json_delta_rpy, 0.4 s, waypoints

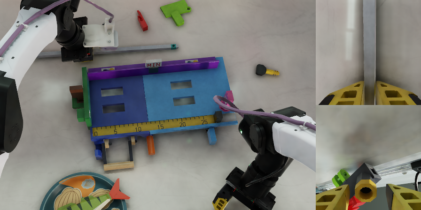R 112 -181 41, -54 40 -74, -65 -75 7, 38. L 526 129 14, 21 -24 -95, -98 -7 -19, 11. Camera 3 2 859, 40 -5 -91, -3 -100 4

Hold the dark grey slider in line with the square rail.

{"right": {"position": {"x": -4.7, "y": 6.7, "z": -7.9}, "rotation": {"roll": -0.6, "pitch": 0.3, "yaw": -0.1}}, "left": {"position": {"x": -0.1, "y": 0.0, "z": 0.0}, "grip": 0.00}}
